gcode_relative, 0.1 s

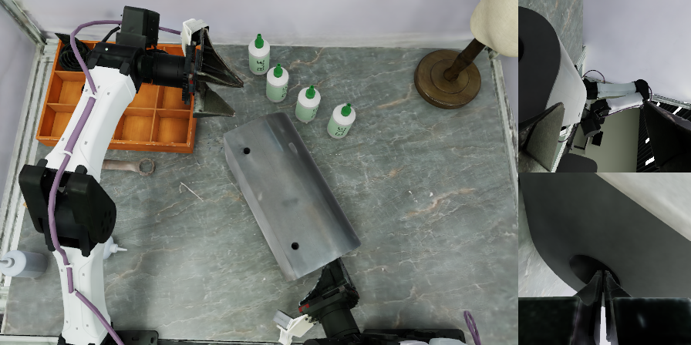R 170 -139 85, 87 27 -41, 25 48 84, 0. L 462 53 220, -4 -97 -22, 14 -22 97, 84. Camera 116 2 866, 29 0 -96, -1 -100 0

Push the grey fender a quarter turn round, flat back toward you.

T1 G91 G1 X0.8 Y-1.2 Z-0.2 A-0.2 B0.3 C-0.1 S0.0
T2 G91 G1 X0.0 Y0.0 Z0.0 A0.0 B0.0 C0.0 S84.5
